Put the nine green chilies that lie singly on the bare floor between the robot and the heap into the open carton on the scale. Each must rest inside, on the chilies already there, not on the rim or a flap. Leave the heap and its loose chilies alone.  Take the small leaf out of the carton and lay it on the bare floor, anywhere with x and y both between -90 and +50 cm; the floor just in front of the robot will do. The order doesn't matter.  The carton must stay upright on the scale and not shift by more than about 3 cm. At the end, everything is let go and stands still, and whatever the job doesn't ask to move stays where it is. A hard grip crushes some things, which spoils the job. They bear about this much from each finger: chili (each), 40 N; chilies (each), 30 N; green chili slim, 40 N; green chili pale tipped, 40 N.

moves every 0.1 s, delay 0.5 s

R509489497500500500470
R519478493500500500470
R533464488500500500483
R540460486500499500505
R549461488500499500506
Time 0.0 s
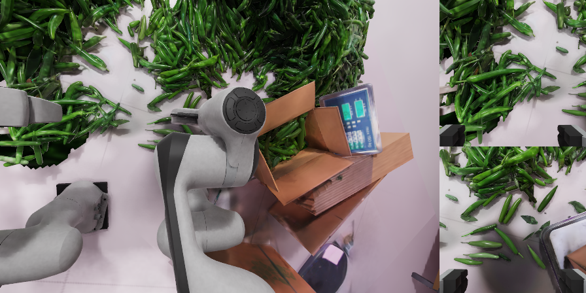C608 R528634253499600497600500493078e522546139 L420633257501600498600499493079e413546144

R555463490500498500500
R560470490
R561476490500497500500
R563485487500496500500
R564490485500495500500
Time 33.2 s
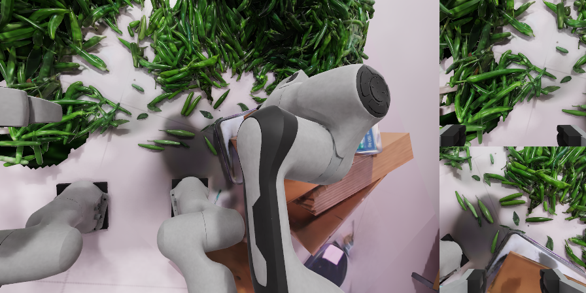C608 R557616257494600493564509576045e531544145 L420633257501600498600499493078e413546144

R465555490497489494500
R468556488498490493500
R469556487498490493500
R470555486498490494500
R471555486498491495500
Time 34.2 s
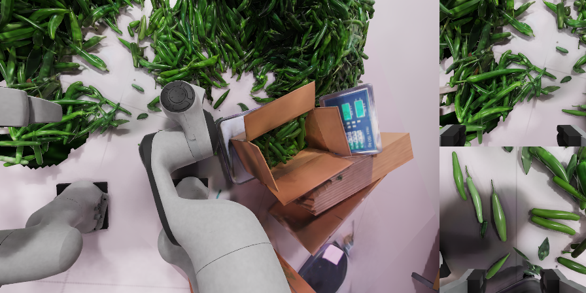C608 R519665251521596484530509595045e526539170 L420633257501600498600499493078e413546144

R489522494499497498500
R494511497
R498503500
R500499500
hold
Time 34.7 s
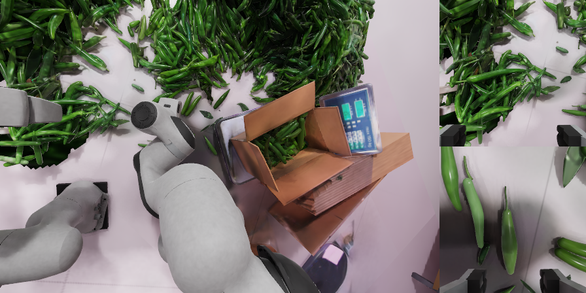C608 R509686245531594486518508598045e518541190 L420633257501600498600499493078e413546144

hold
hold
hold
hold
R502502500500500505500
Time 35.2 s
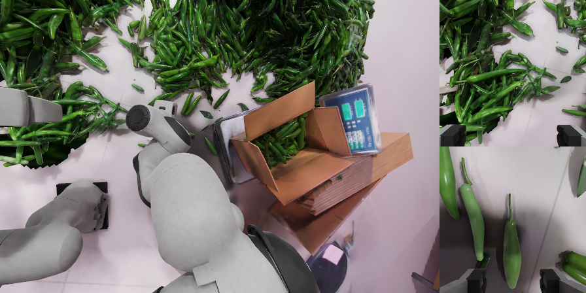C608 R506690244532594486517509598045e516543196 L420633257501600498600499493078e413546144

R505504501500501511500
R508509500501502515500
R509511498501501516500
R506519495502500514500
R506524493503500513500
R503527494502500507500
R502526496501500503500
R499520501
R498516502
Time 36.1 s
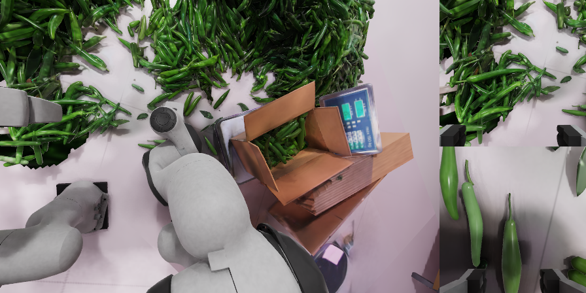C608 R509694244513598488516510598045e518544198 L420633257501600498600499493078e413546144

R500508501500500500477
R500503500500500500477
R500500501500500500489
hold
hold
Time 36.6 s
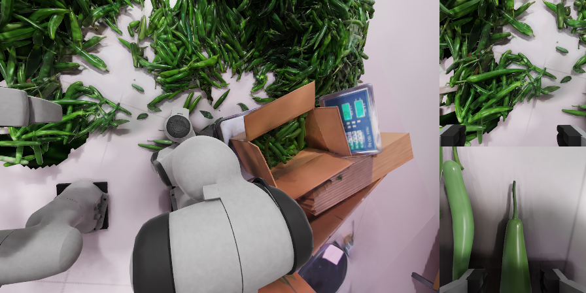C608 R511705241504599490515509598045e518550212 L420633257501600498600499493078e413546144

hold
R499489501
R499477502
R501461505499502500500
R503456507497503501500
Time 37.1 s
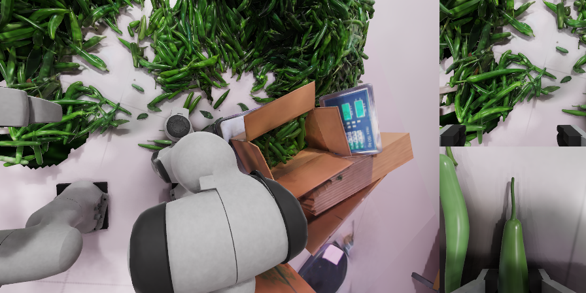C608 R511706241504599490515509598022e517551213 L420633257501600498600499493078e413546144

R504455510496505503500
R504456512496507504500
R504460511497507503500
R506464509498507501500
R503482504500504501500
R501495501
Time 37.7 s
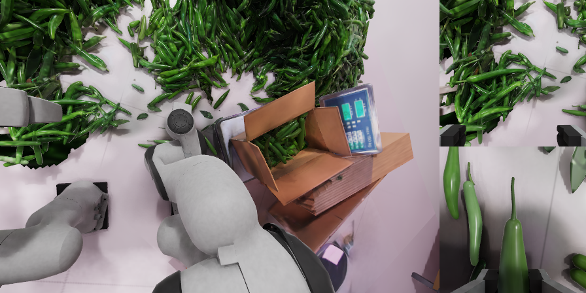C608 R512691244503599488518511598022e521543195 L420633257501600498600499493078e413546144

R499504499
R499502500
hold
hold
R505483506500505500500
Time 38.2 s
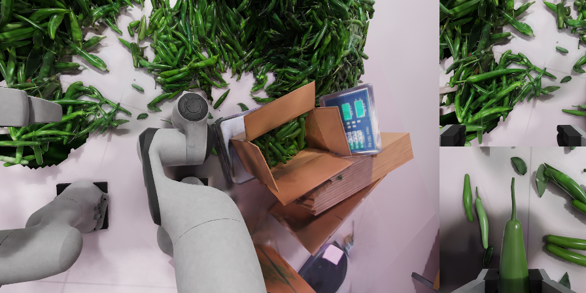C608 R514674249499599485528515595022e519539175 L420633257501600498600499493078e413546144

R511465511500511500500
R518444515500515500500
R520438514501517500500
R522439514501518500500
R524439514500519500500
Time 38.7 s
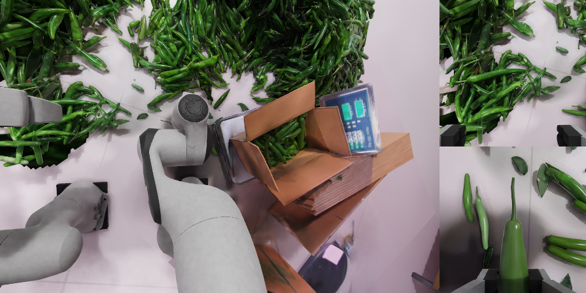C608 R514675249498599485529515595022e519539173 L420633257501600498600499493078e413546144

R528440512500519500500
R530440511501519500500
R535447508501519499500
R539452507500519499500
R546465505500518500500
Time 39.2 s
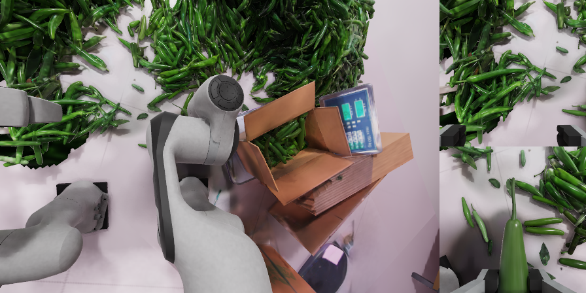C608 R524647256494599489556513582022e517541156 L420633257501600498600499493078e413546144

R550473503501517500500
R554485496502517500500
R555491490502518500500
R557499478502519500500
R558504471502520499500
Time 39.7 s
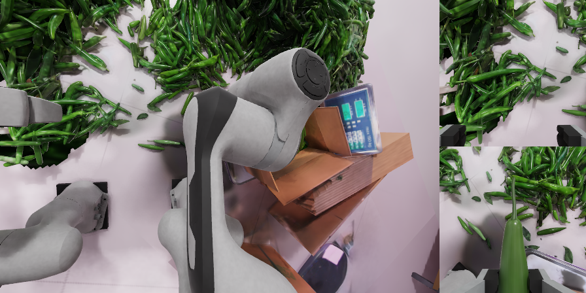C608 R541619261490599494581511558022e515542151 L420633257501600498600499493078e413546144

R554512464502521498500
R550516460503521498500
R542523460503519498500
R536527461503517498500
R523532468501512498500
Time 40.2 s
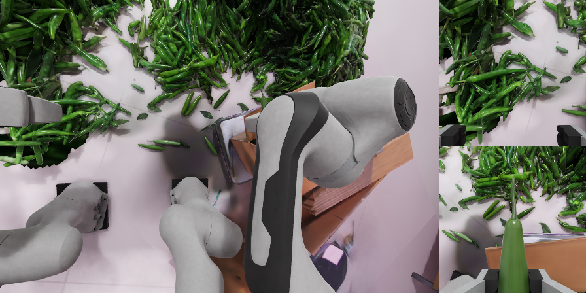C608 R570613255489599502596510528022e515542152 L420633257501600498600499493078e413546144

R516534473501509498500
R507533484501505498500
R505531491501503499500
R501524498
R501518500
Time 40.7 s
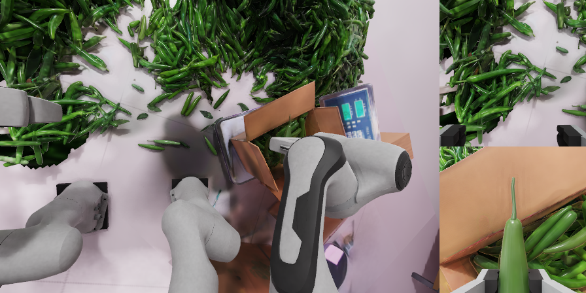C608 R593624236493599510599508494022e513543150 L420633257501600498600499493078e413546144

R500508501
R500503501
hold
hold
R500500500500500500511
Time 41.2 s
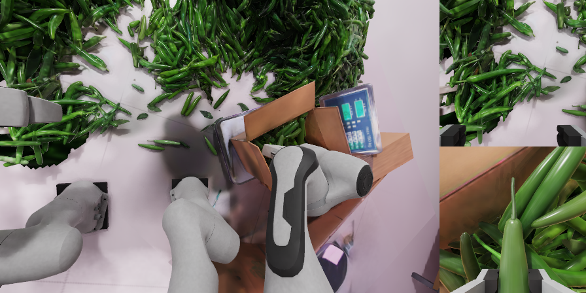C608 R596639229495599511599507487022e514542152 L420633257501600498600499493078e413546144

R500500500500500500511
R500500500500500500508
hold
hold
hold
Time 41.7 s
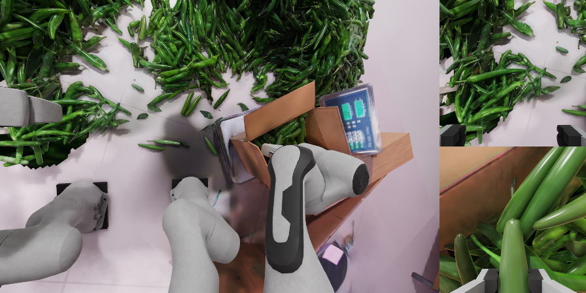C608 R596640229495599511599506487024e515542152 L420633257501600498600499493078e413546144

R500486500
R500472499
R496460506498497500500
R491460513496495500500
R481466525494491500500
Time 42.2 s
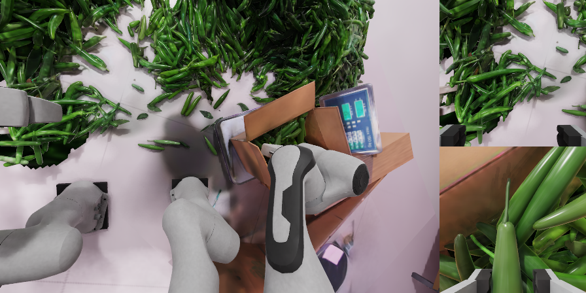C608 R596640229495599511599506487033e514542152 L420633257501600498600499493078e413546144

R474468530494489501500
R462474534493485500500
R455478538492483499500
R448488538492481498500
R447493536492481497500
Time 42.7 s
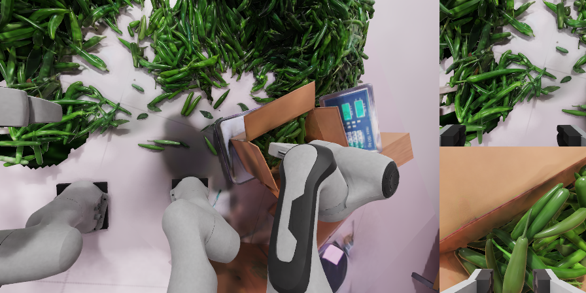C608 R594625234495599509600506493033e512543149 L420633257501600498600499493078e413546144

R450504529492482497500
R452511524492483496500
R454525518493484496500
R452533514493483495500
R453543508493483495500
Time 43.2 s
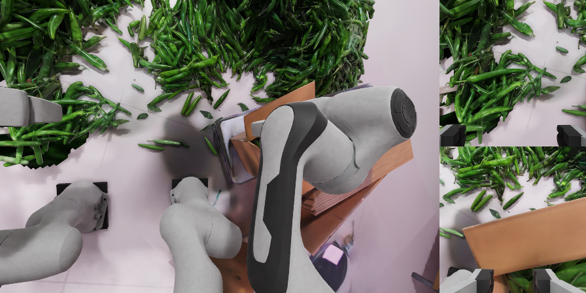C608 R571614253495600495597506523033e515542153 L420633257501600498600499493078e413546144

R456547504493484495500
R460550498494485495500
R461551494494485494500
R462552488495486494500
R463552485495486494500
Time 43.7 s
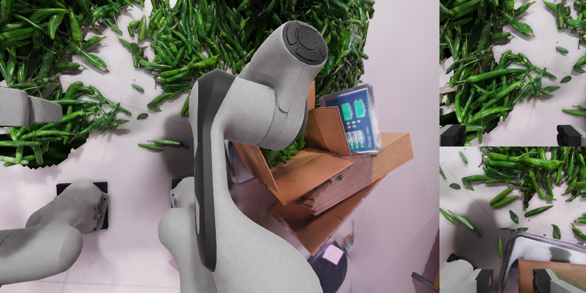C608 R545625264506598481585505553033e517540161 L420633257501600498600499493078e413546144

R467551480495486493500
R467550477495486493500
R468549473497486493500
R470548470498486494500
R474543468500487494500
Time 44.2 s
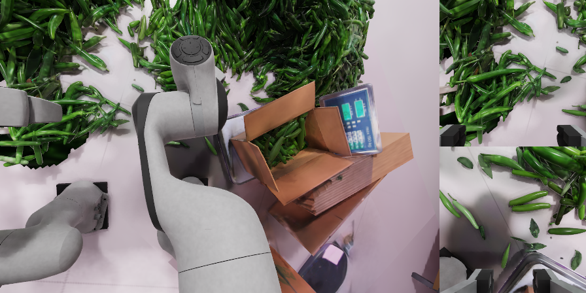C608 R523652261520594473566507574033e518539173 L420633257501600498600499493078e413546144

R477538469500488495500
R483530473502489497500
R486526475502490498500
R491519480502491499500
R492516482502493499500
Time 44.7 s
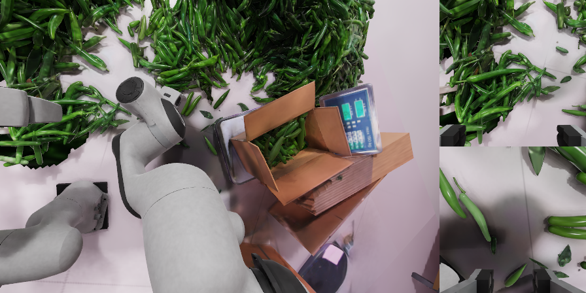C608 R506677247537589474545507589033e516541188 L420633257501600498600499493078e413546144

R496508492502497500500
R500502498
R501499502
R502499501
R502499500
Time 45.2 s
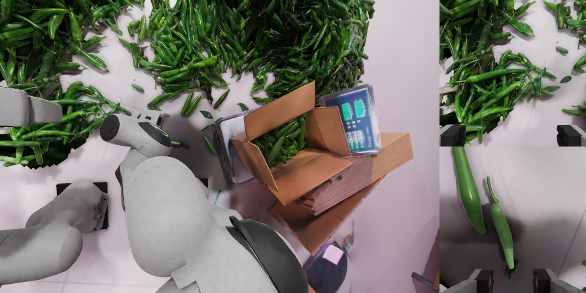C608 R498691234545588483528505596033e513544198 L420633257501600498600499493078e413546144

R502499500
hold
hold
hold
hold
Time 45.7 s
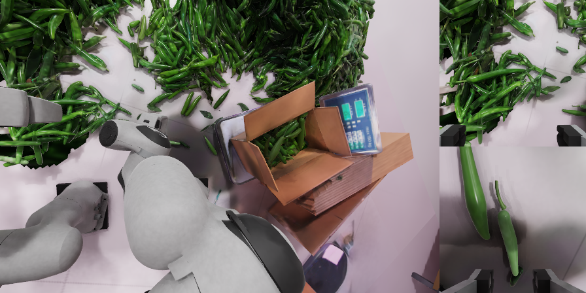C608 R497693233545588484526504596033e513545199 L420633257501600498600499493078e413546144

hold
R497503500499498495500
R494506501498497490500
R496515499498496489500
R502521498498497492500
R514525495499498496500
R516525496
R512520498
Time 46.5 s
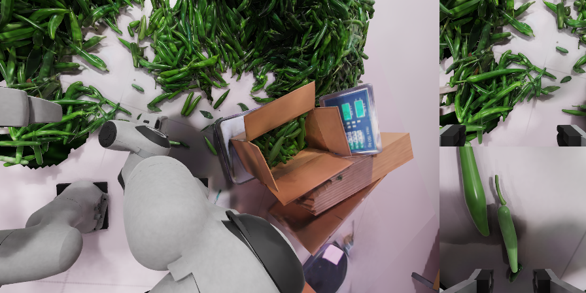C608 R497693232549586485525503597033e513545200 L420633257501600498600499493078e413546144

R510516498
R504507500501500500480
R500503500501501500480
R498501500500500500492
hold
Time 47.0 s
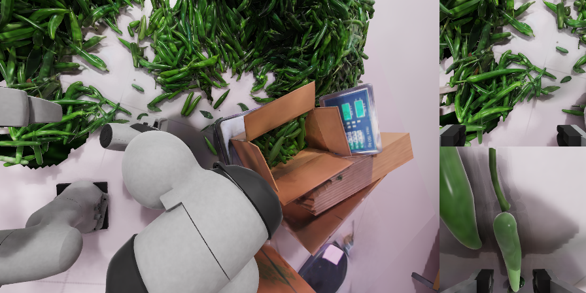C608 R501703231558580485521504598033e511552214 L420633257501600498600499493078e413546144

hold
hold
R492491502
R484482503
R483470507
